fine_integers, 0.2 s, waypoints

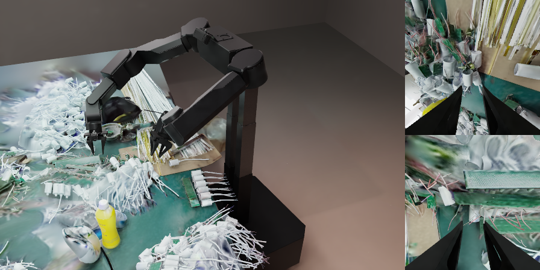R 654 -172 60, 13 39 -91, 95 -32 0, 38. L 452 22 104, 47 8 -88, -88 11 -46, 37. Base. Camera 992 1415 1217, -40 -72 -56, -88 48 0
65390,-17160,6049,-23211,-16623,-4941,3751,45158,2187,10429,-18132,19963,-3757,3717,0,0,0

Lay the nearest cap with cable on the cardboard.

65495,-17091,5974,-23211,-16623,-4941,3824,45384,2217,10347,-18129,19931,-3764,3828,-4,1,0
